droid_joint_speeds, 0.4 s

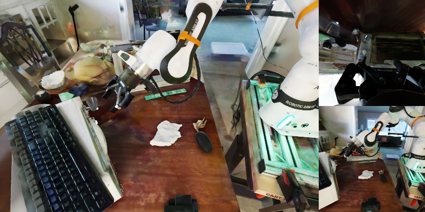R joints -44 57 51 -125 -28 196 -40, 655 199 188, 52 59 -62, -75 66 0, 88. Camera 335 553 610, 21 -68 -70, -95 -30 0

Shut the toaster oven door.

done
